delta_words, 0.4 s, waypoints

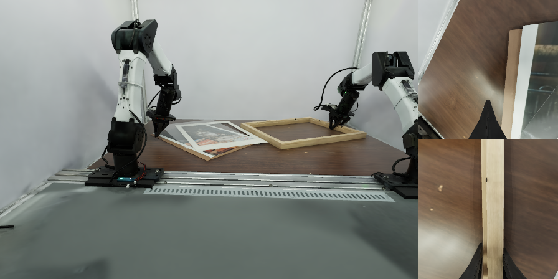R 630 289 1084, -11 94 33, 95 0 32, 26. L -220 269 894, -30 95 -3, 73 25 64, 0. Camera 303, 0 31 95, 100 0 0

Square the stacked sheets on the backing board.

R right 0 close 14 L right 4 down 1 cw 1 tipright 1
